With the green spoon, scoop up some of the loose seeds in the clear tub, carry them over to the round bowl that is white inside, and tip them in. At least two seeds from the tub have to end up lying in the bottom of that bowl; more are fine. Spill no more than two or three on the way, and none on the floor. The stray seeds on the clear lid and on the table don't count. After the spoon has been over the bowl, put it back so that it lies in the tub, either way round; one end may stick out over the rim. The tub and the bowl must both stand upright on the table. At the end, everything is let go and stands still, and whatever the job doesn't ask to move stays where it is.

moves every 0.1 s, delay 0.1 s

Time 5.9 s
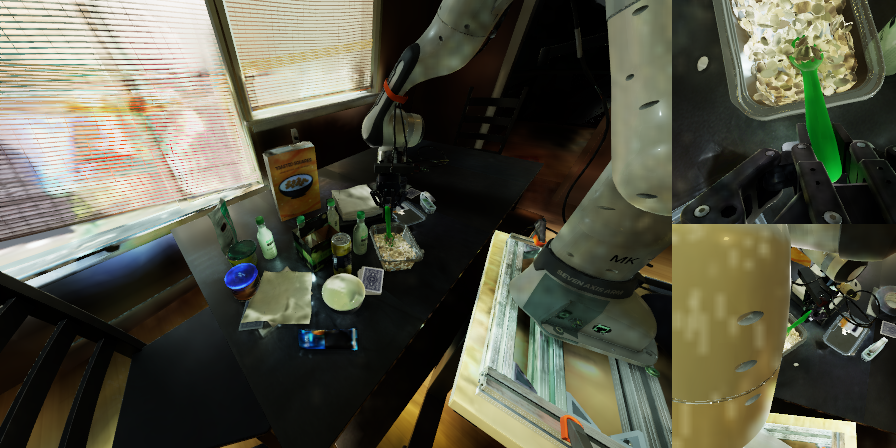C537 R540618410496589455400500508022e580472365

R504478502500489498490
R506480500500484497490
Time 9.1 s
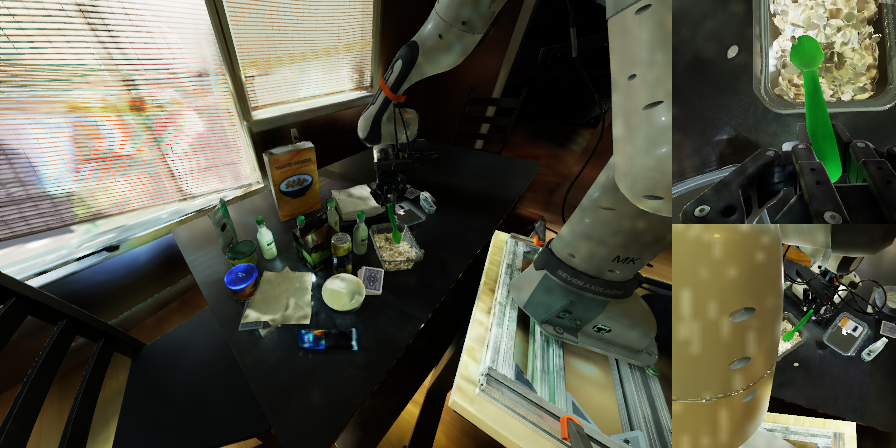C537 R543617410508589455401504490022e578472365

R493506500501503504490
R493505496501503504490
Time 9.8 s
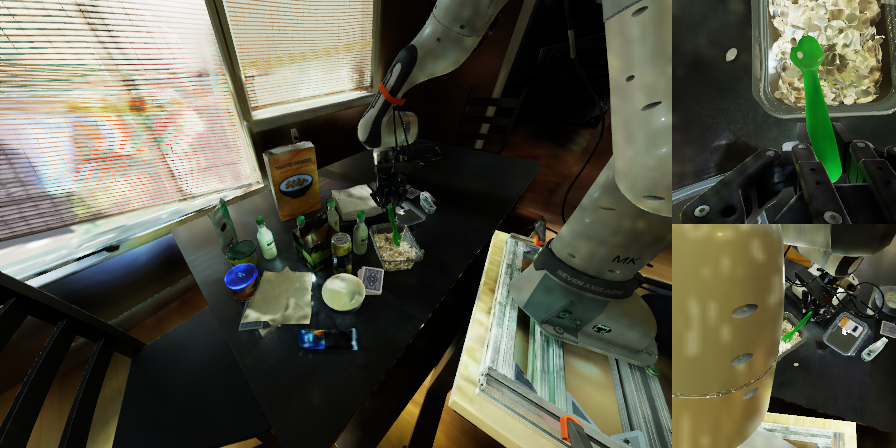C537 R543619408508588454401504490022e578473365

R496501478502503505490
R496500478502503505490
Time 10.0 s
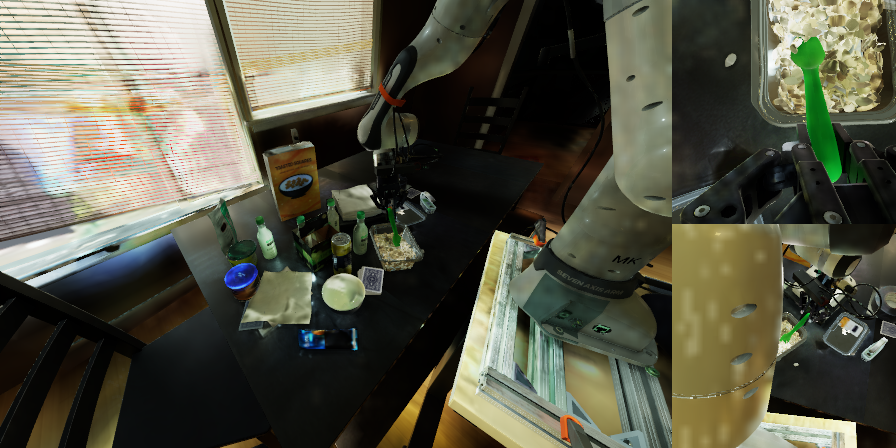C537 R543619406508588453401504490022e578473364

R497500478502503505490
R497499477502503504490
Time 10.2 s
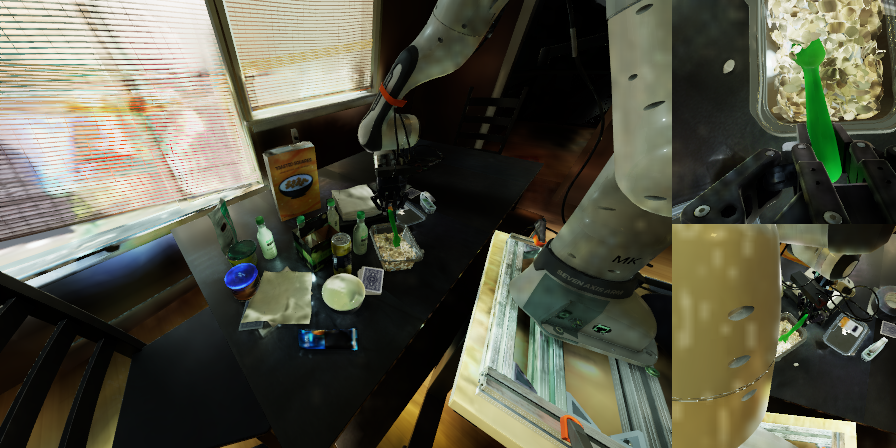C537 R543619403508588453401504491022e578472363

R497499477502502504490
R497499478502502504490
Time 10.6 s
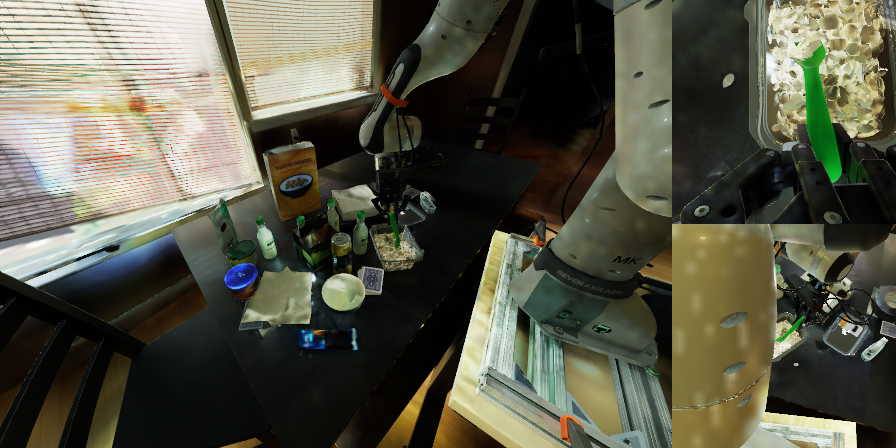C537 R544619399508588453401504490022e578470362

R497499487502503504490
R497499491499503504490
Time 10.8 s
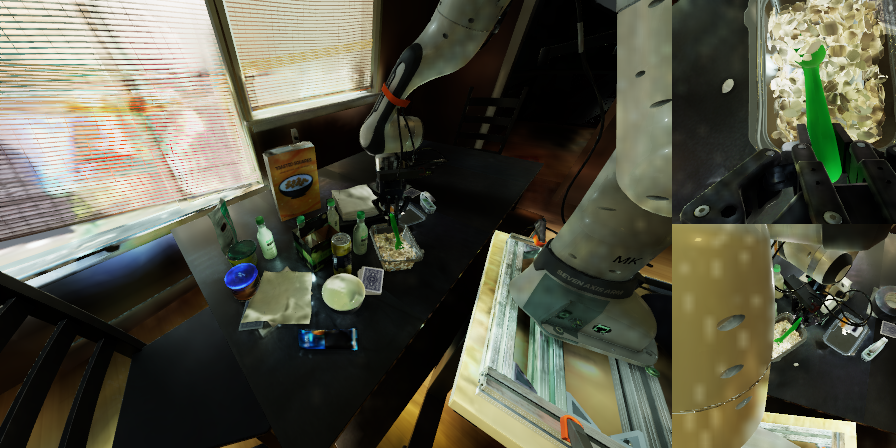C537 R544619398508588453401504490022e579470361

R497499494496503503490
R496499495494503503490
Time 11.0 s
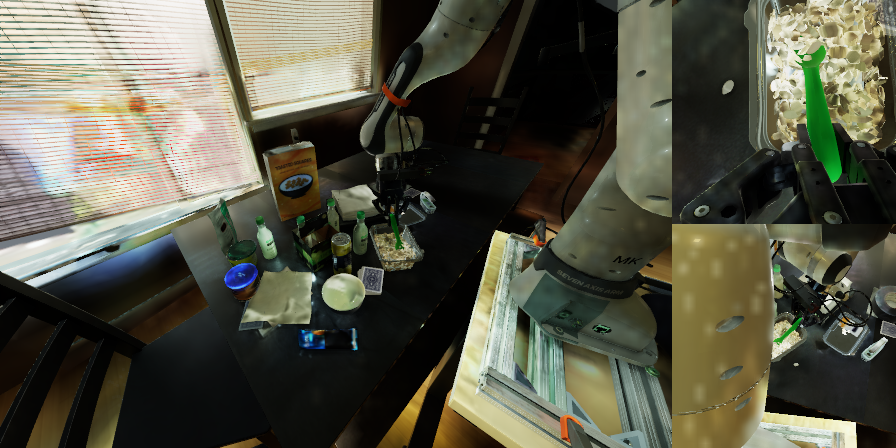C537 R544619398508588453401503490022e579470361

R496499497491503503490
R495495500490503503490
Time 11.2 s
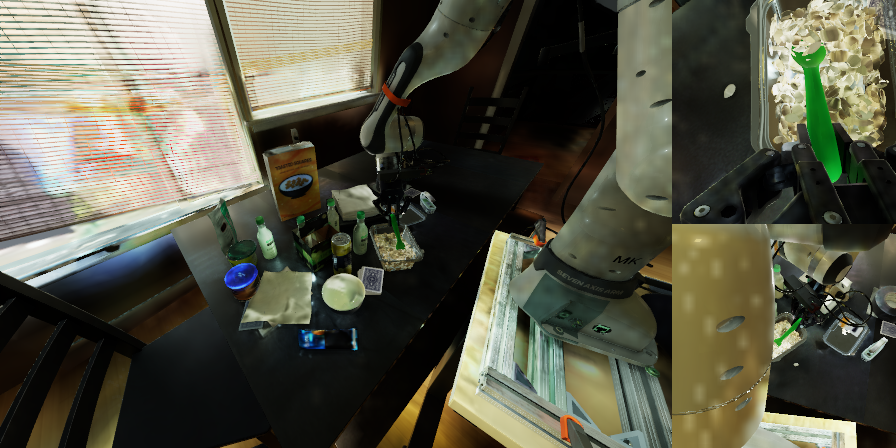C537 R544619397508586450401504491022e579470362

R493492502490503503490
R492486503490502503490
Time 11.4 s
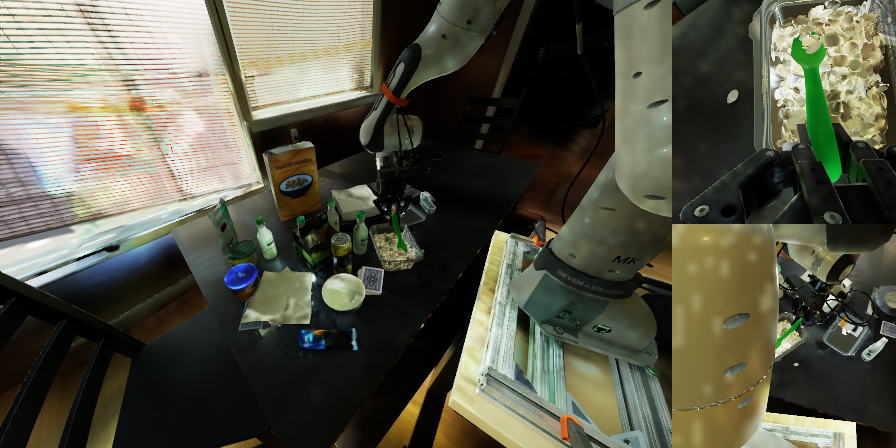C537 R545618397508585447400504491022e579471363

R491480503491502504490
R492480502492502504490
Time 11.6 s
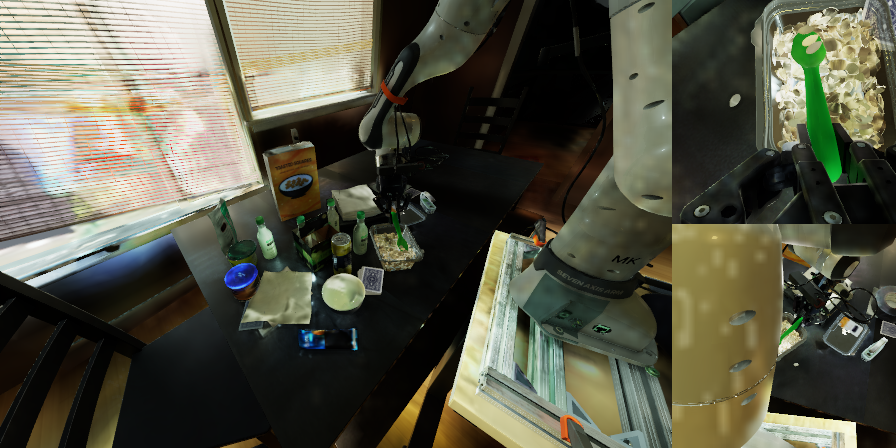C537 R545615398509582443400505491022e579472364

R493482502493501504490
R494489500495501504490
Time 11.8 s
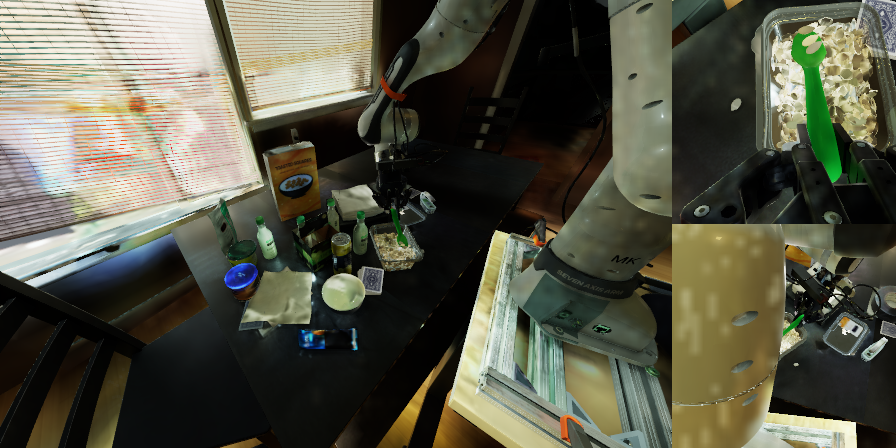C537 R544613398509580441400504492022e579472365

R494494499496501504490
R495498498497501503490
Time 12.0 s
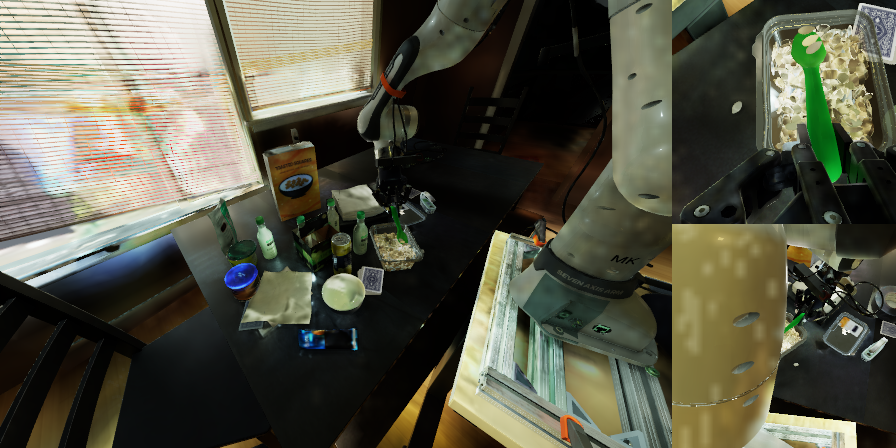C537 R544611399508579440400504492022e580472365

R495499498498501503490
R495500498498501504490
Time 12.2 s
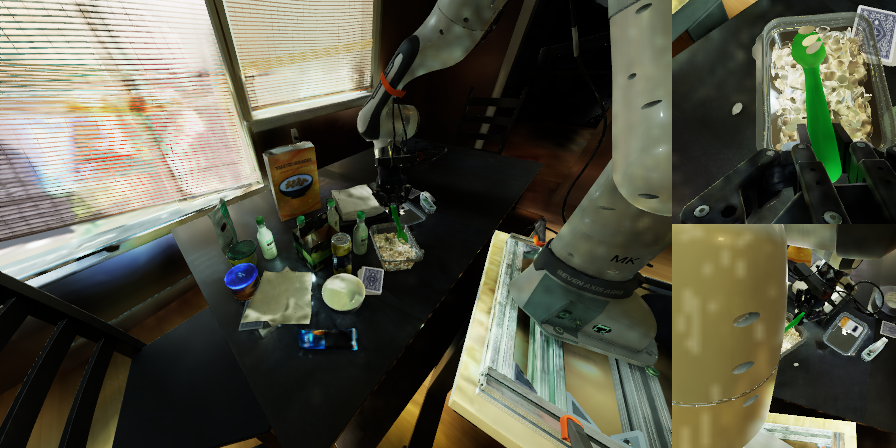C537 R544611399508579439400504492022e580472365

R495500498498501504490
R495500498498501504490
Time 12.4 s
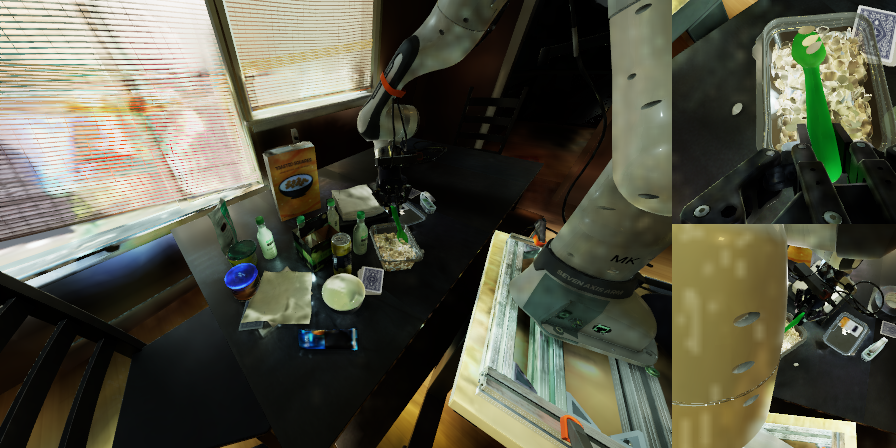C537 R544611399508579439400504492022e580472365

R496500499498501503490
R497500499
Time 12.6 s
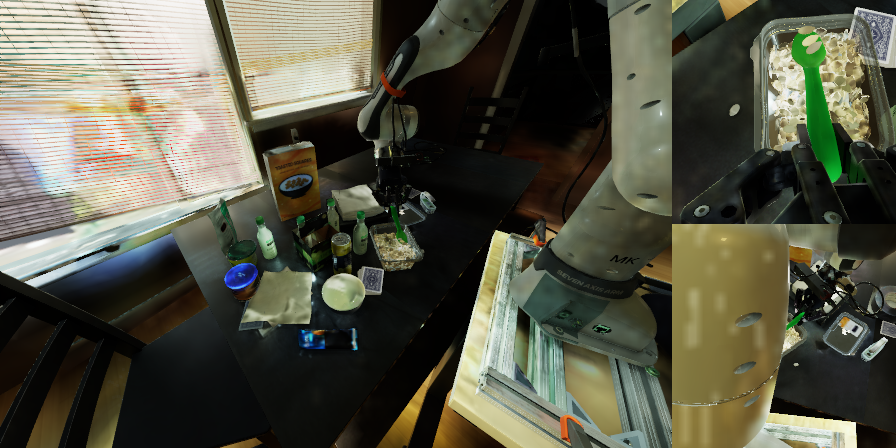C537 R544611398507578438400503492022e580472365

R497500499
hold
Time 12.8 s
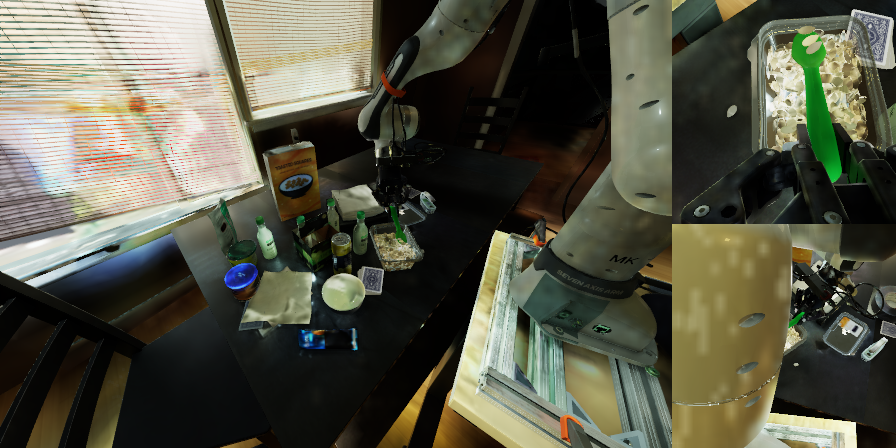C537 R543611398505578438400501493022e580472366

hold
hold
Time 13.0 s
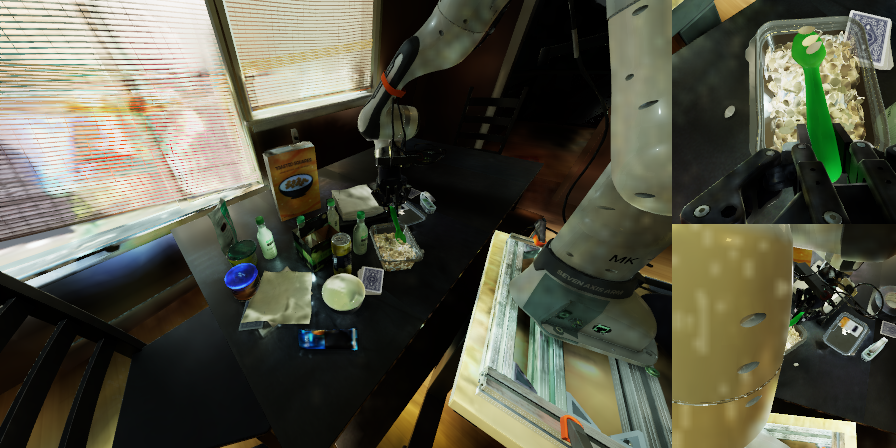C537 R543611398505578438400501493022e580472366

hold
hold
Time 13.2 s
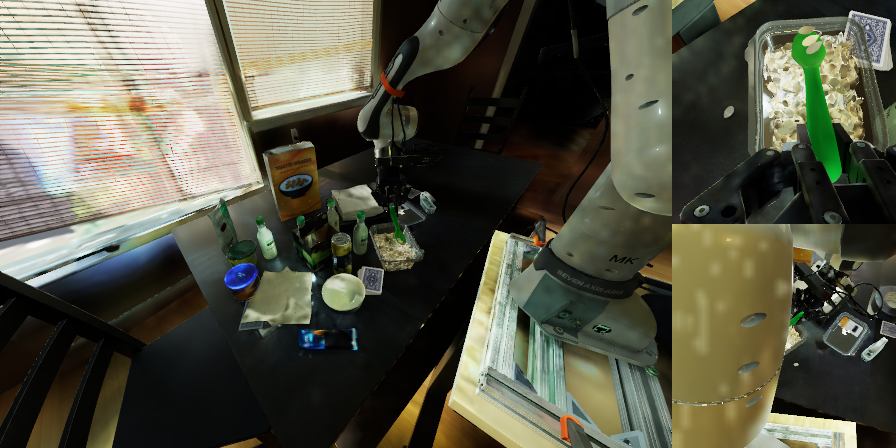C537 R543611398505578437400501493022e580472366

hold
R500498498501503500490
R499496495501507500490
R497491487501514499490
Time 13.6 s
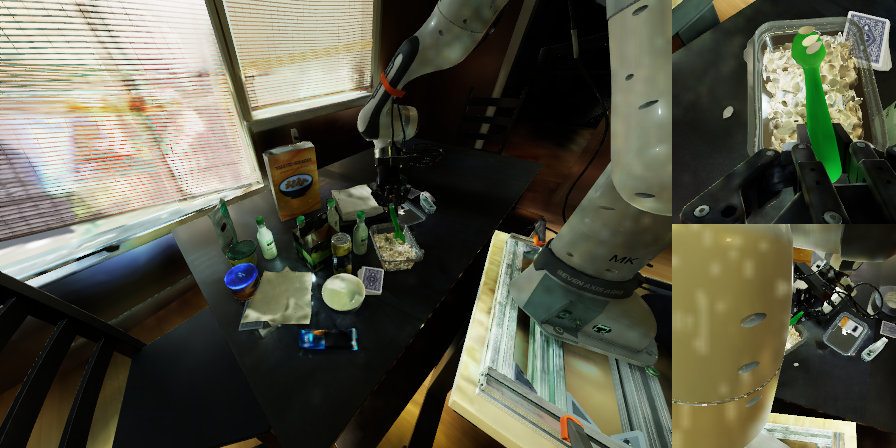C537 R542611398504578437400500493022e580472366

R497487479502521498490
R497482471503527498490
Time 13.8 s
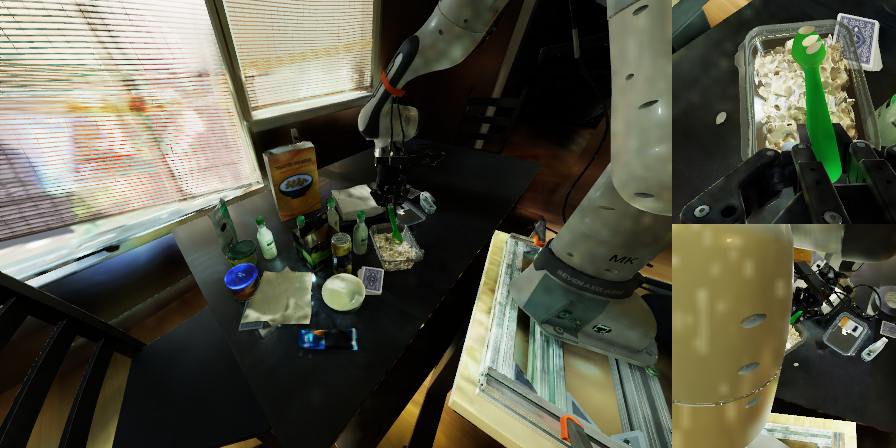C537 R540610397500577436400500499022e581472365

R497479466504530498490
R496480459505531497490
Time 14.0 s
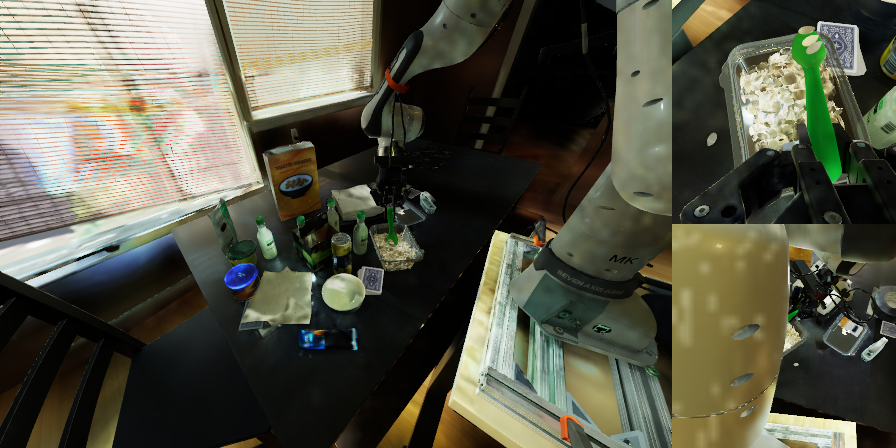C537 R538608392490576436401500516022e583468362

R494482454506532496490
R488487446507531495490
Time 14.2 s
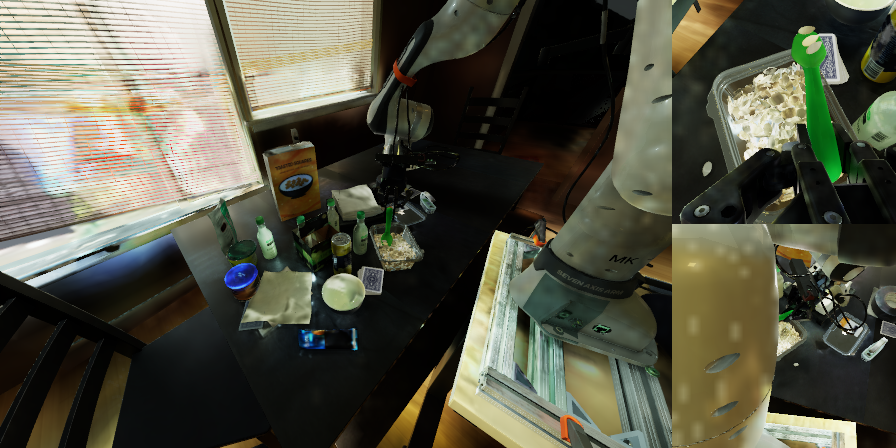C537 R536605388481576439405501531022e586464358

R483491440508531494490
R479497437508529493490
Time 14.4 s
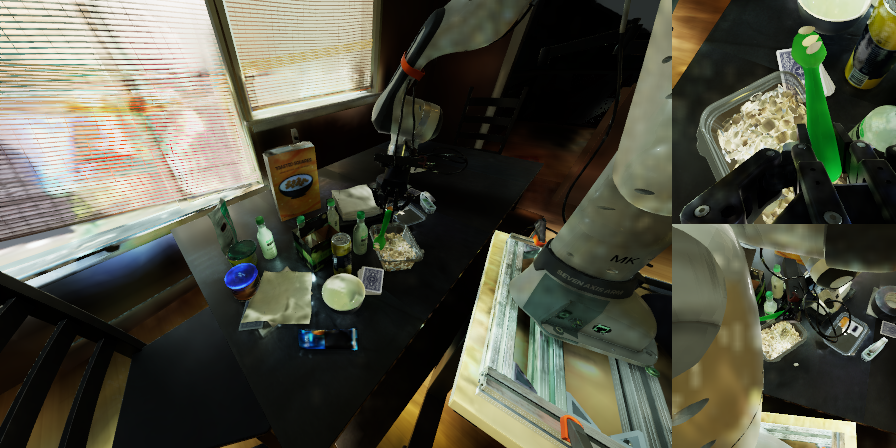C537 R532604380472578443411501545022e589460352

R478501436509528493490
R481503443508524493490
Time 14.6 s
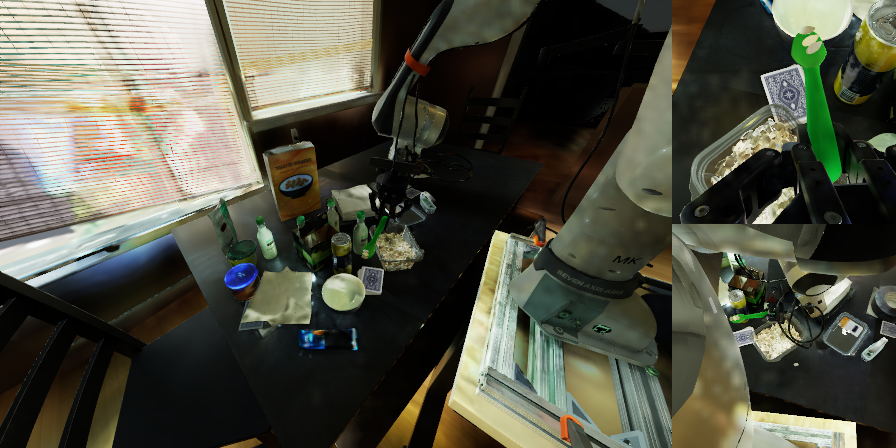C537 R526604371466579449418501557022e590457345

R486504451508521493490
R494503466507516494490
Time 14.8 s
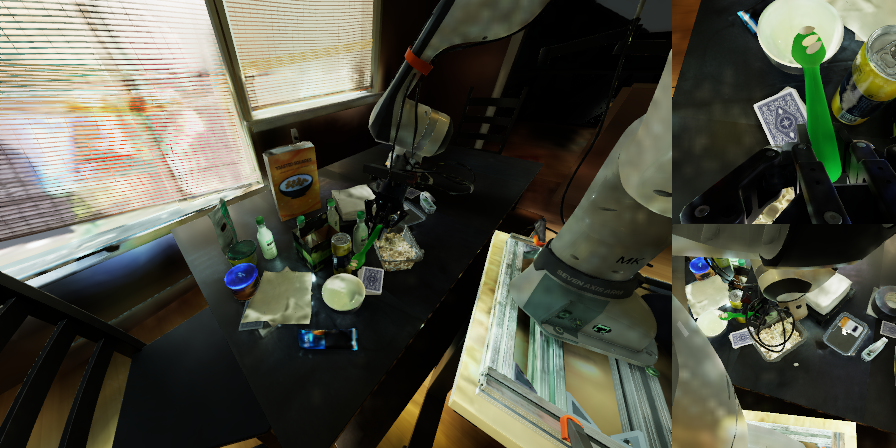C537 R521605362463581455424502565022e590456341

R500502478506512495490
R507501491505508496490
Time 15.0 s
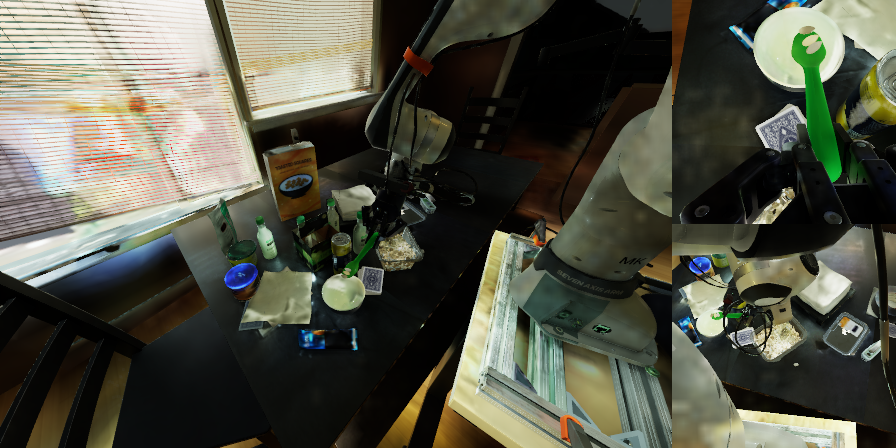C537 R518606357462583458428502569022e590455338

R510500498504506496490
R512499502504505497490
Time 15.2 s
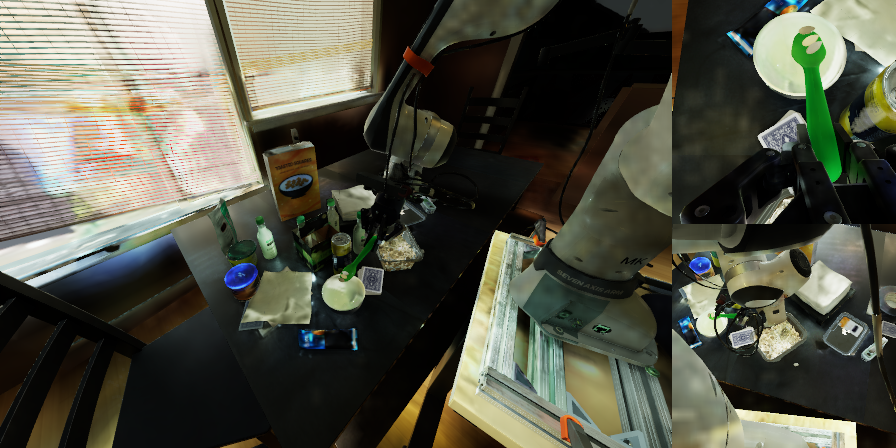C537 R518606356462583459429502571022e590455337

R512499502504504497490
R512499501504503497490
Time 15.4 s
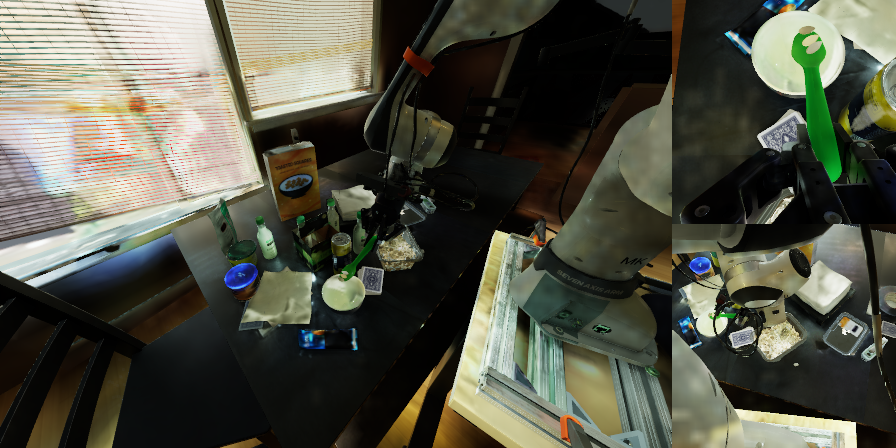C537 R518606356462583460430502571022e590455337

R512499500503503497490
R510498499503502498490
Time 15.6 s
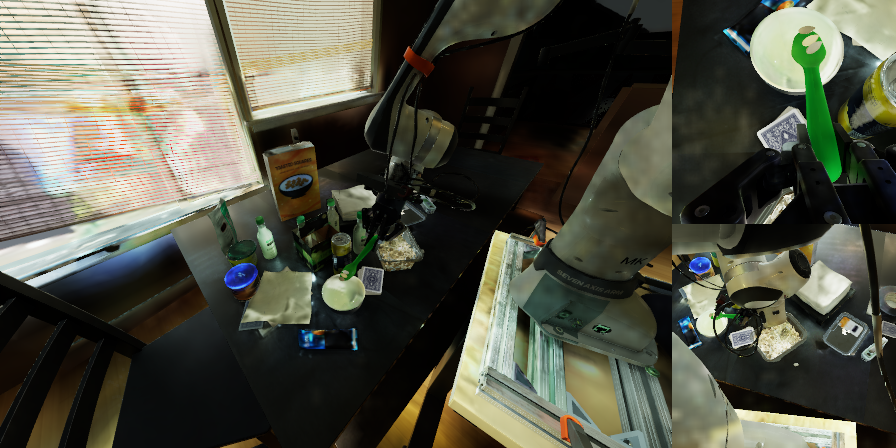C537 R519606357462584462431502572022e591455336

R506498498
R503498499
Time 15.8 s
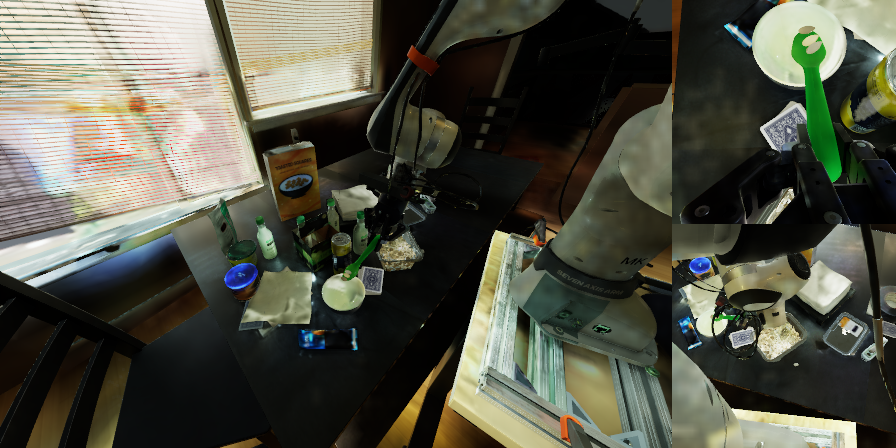C537 R521606357463585463432502573022e592454335

hold
hold
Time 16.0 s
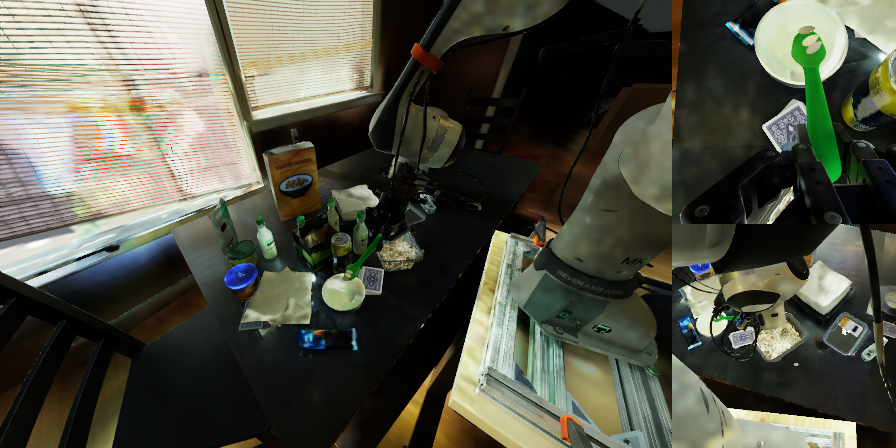C537 R521605356463585464432501573022e592454335

R499502501
R499502501
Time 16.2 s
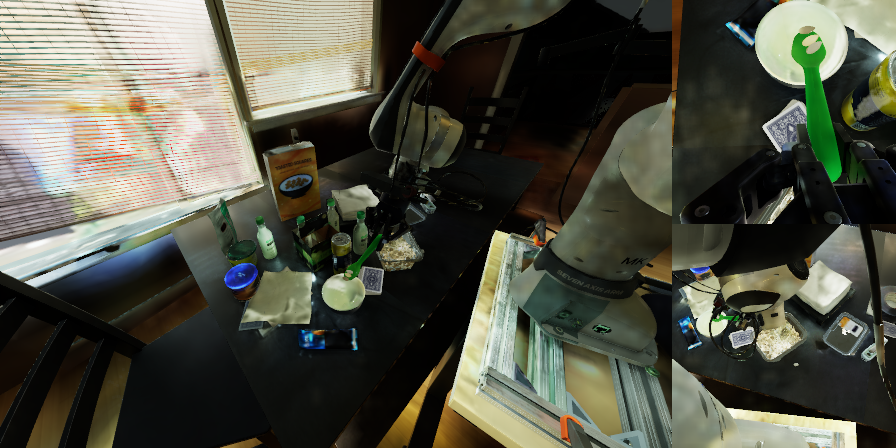C537 R521605356463585464432501573022e593454334

R499502501
R499502501
R499502501
R499502501
R499502501
R499502501
R499502501
R498502501
R498501501
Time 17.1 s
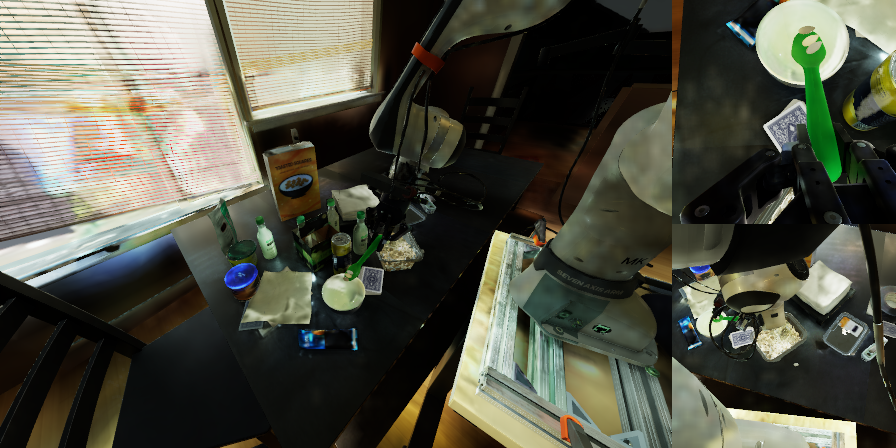C537 R521606356463585464432501573022e593454334

R498500502
R498500502
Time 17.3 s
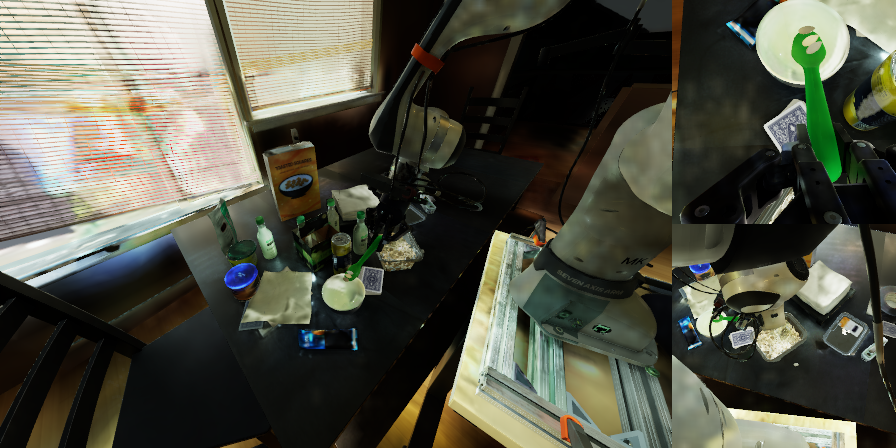C537 R521606356463585464432502573022e592454335

hold
hold
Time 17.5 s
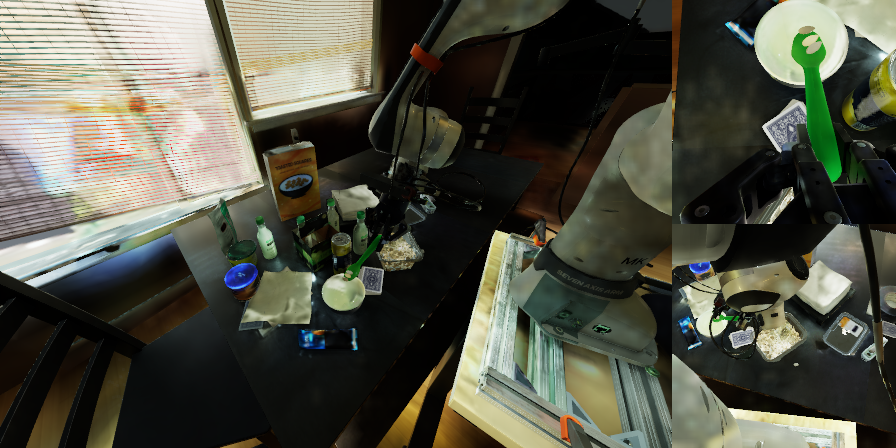C537 R521606356463585464432501573022e592454335

hold
hold
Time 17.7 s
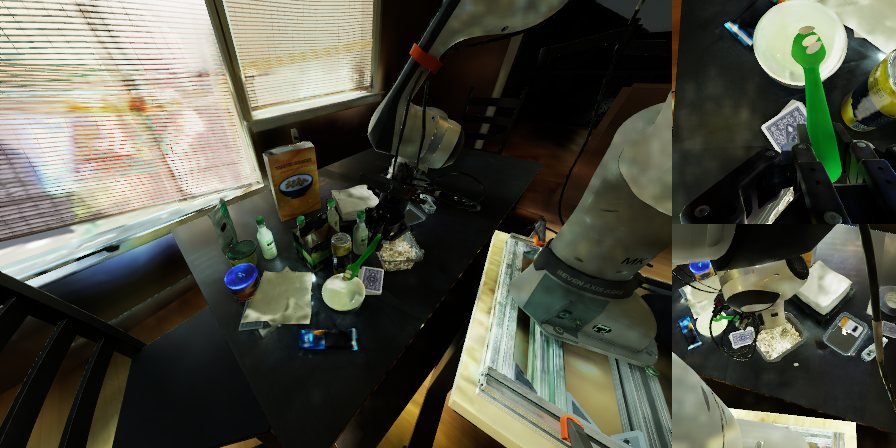C537 R521606356463585464432501573022e592454335

hold
R499502499503500496490
R498505497507500492490
R495508493512500487490
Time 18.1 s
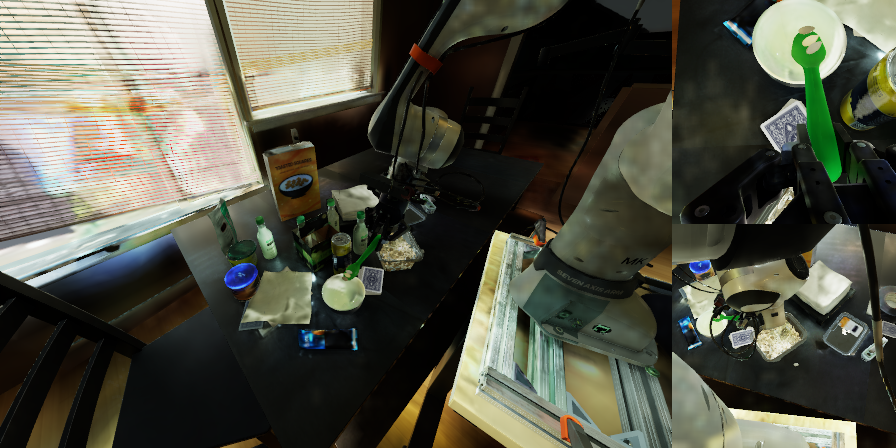C537 R521606357463586465432501573022e592454335

R492511487515499482490
R490506484517499480490
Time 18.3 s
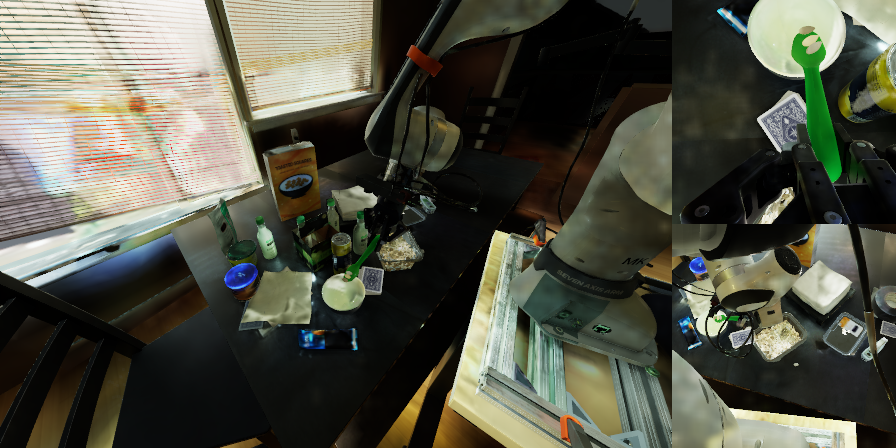C537 R520608357471591472432501573022e590454333

R489501484519500479490
R489496486519501480490
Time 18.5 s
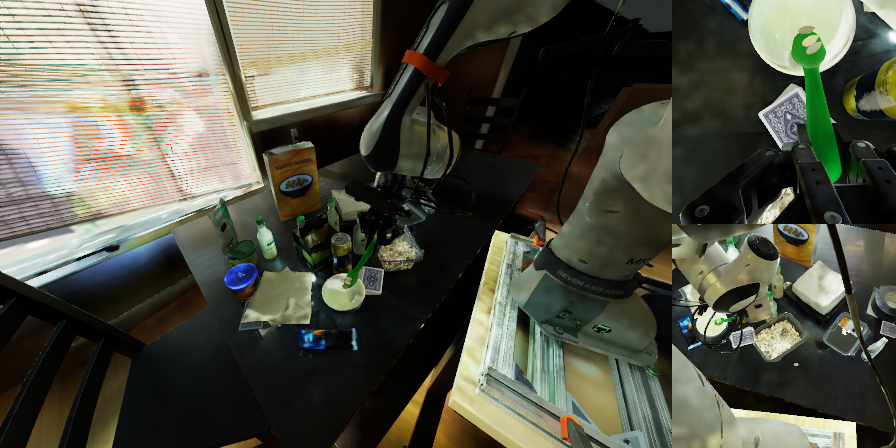C537 R517609354481596480431502572022e588454332

R491493488520502480490
R493492490519503481490
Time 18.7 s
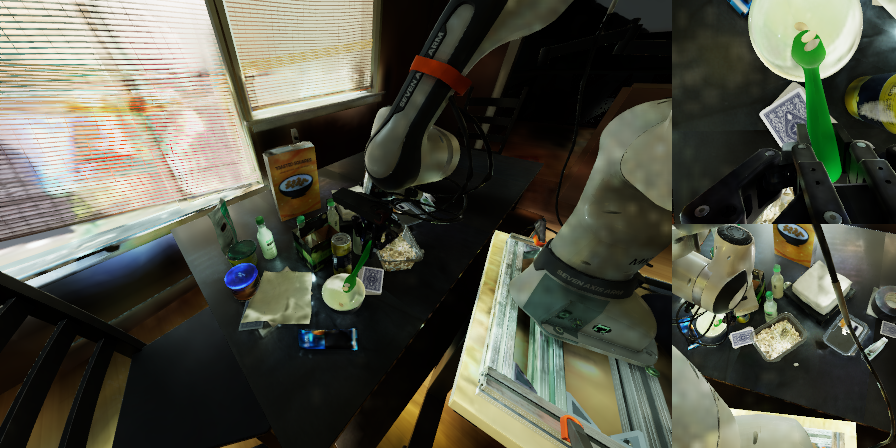C537 R516608352490599488430502571022e588454330

R493491491519503483490
R496493494513503487490
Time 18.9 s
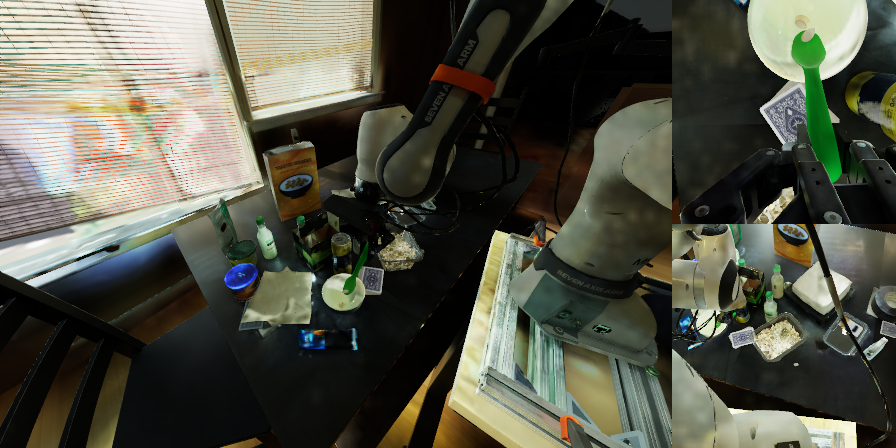C537 R515608351496600495430501572022e587454329

R498495498508503492490
R504491505502502497490
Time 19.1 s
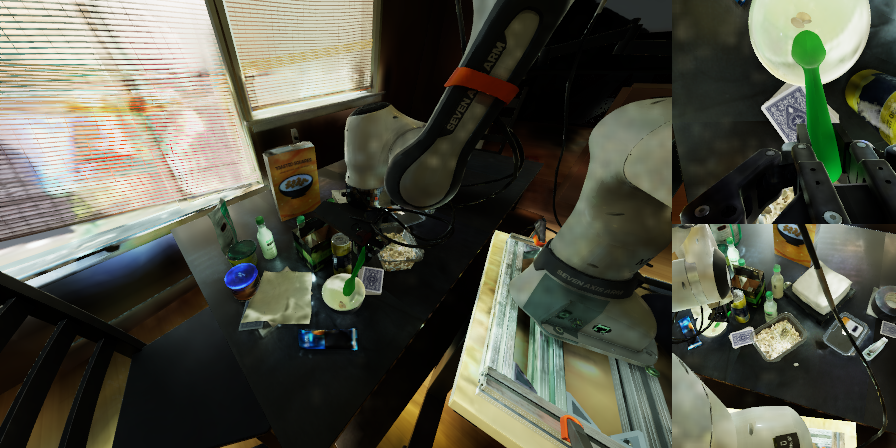C537 R513606348502600502431500572022e587455328

R508486510499501500490
R514472514494500505490
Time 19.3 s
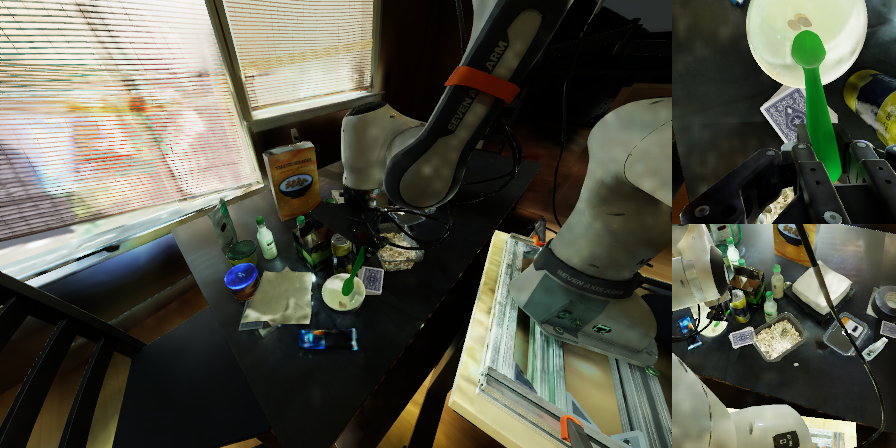C537 R513606350502600502432500573022e587454328

R519459515490499510490
R527459523488494511490
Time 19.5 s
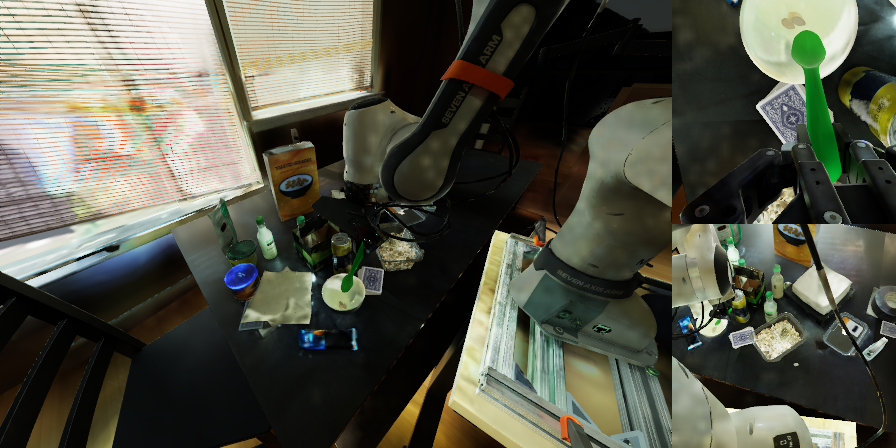C537 R513603352497600497432500574022e590453328

R534464528488489510490
R534474525489488508490
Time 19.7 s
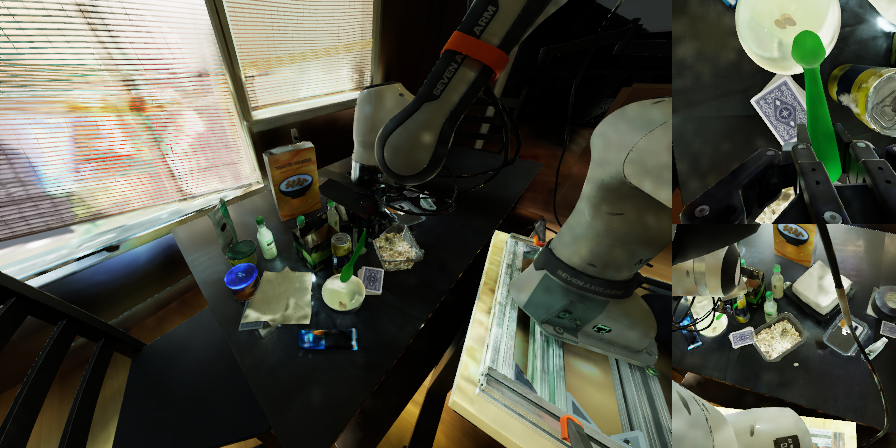C537 R516598358492599491430501571022e596452328

R532485526490485506490
R530494527490483505490
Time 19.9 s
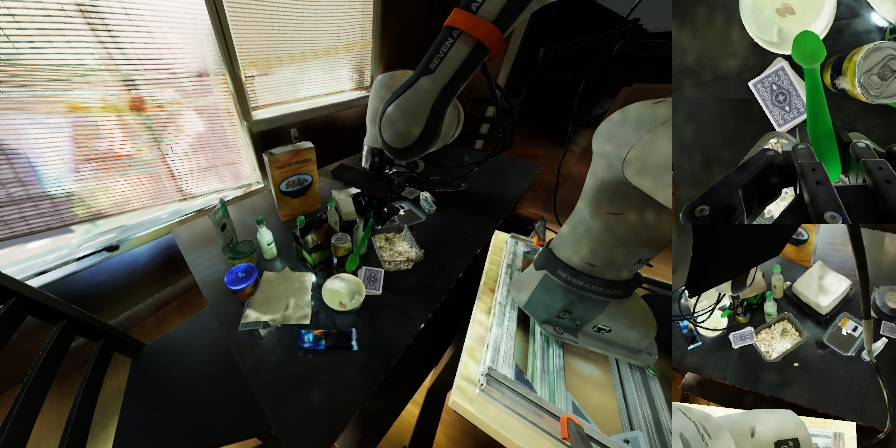C537 R520595364488598486425501567022e600451329

R525498524491483504490
R522500528490482504490
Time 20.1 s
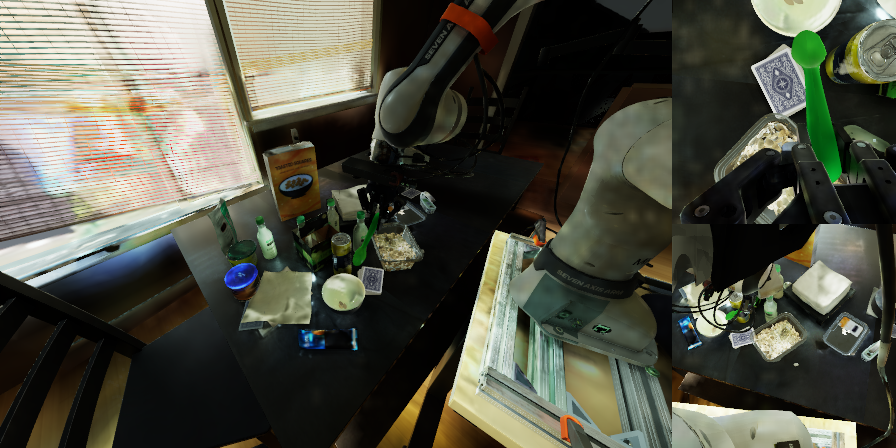C537 R523595367488598482421501562022e601451329

R519502532490481504490
R515503529491483503490
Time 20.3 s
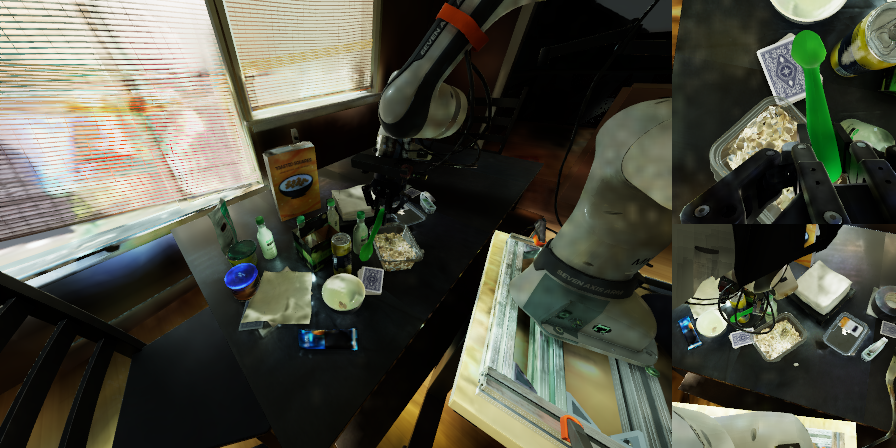C537 R527595373487596476415501552022e601451332

R515507532490482503490
R515510534489481503490
